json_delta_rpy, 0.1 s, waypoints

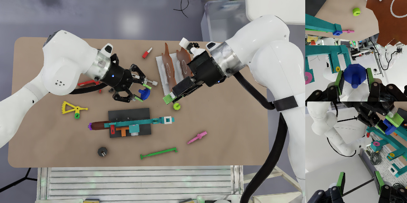R 535 -84 369, -53 74 -42, 11 -43 -90, 56. L 570 -6 239, -39 -77 -50, 83 -53 17, 42. Camera 476 10 1020, 8 -6 -99, 0 -100 6

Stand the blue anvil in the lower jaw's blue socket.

{"right": {"position": {"x": 27.8, "y": 10.2, "z": -0.8}, "rotation": {"roll": 12.9, "pitch": 3.6, "yaw": 3.6}}, "left": {"position": {"x": -8.4, "y": 8.1, "z": 59.4}, "rotation": {"roll": -15.3, "pitch": 8.8, "yaw": 0.3}, "grip": 0.03}}
